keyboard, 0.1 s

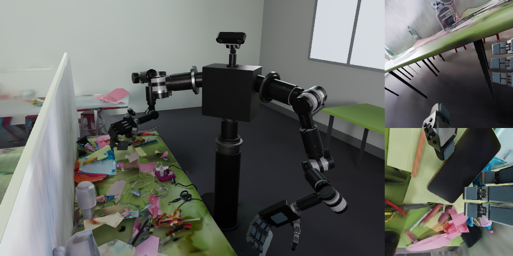R -478 800 1869, -9 93 36, 100 10 0, 42, tips -105 -56 137, -129 -134 123, -81 -126 131, -58 -144 124. L 373 892 990, -12 33 -94, -98 9 15, 114, tips -111 41 144, -161 175 130, -135 196 130, -109 215 122. Base. Camera 878, 0 34 94, 100 0 0

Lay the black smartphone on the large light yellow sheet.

R> a3 f14 w11 q1 x2
